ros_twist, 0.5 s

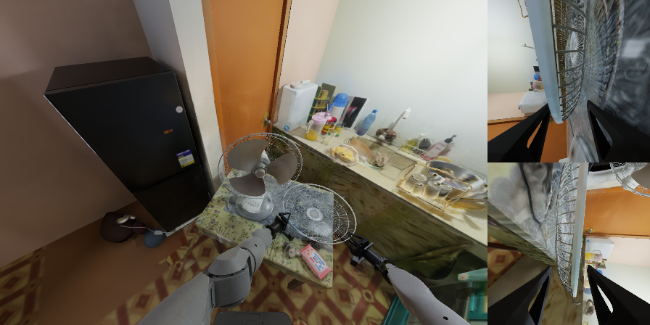R 470 -512 74, 85 47 -23, 21 9 97, 59. L 593 -211 51, 61 -77 -19, -18 10 -98, 59. Base. Camera 155 60 950, 71 0 -70, 1 -100 0

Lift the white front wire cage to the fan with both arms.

right_twist: {linear: {x: 0.000, y: 0.003, z: -0.005}, angular: {x: 0.00, y: 0.01, z: 0.00}}
right_gripper: {position: 0.060}
left_twist: {linear: {x: 0.002, y: 0.002, z: -0.005}, angular: {x: 0.00, y: 0.00, z: 0.02}}
left_gripper: {position: 0.060}
cmd_vel: {linear: {x: 0.000, y: 0.000}, angular: {z: 0.000}}
